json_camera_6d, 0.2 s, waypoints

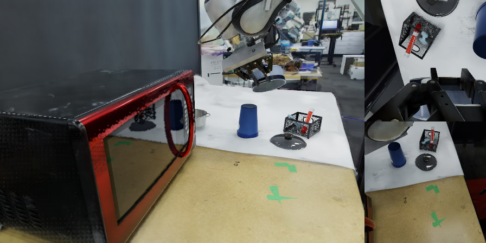R 284 -145 850, 58 62 53, -79 26 56, 37. Camera 394, -4 -94 -35
{"arm": {"position": [0.284, -0.145, 0.850], "rotation": [-0.209, 0.739, -0.641, -0.790, 0.259, 0.556], "gripper": 0.037}}

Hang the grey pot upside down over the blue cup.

{"arm": {"position": [0.269, -0.135, 0.851], "rotation": [-0.185, 0.862, -0.471, -0.833, 0.117, 0.541], "gripper": 0.000}}
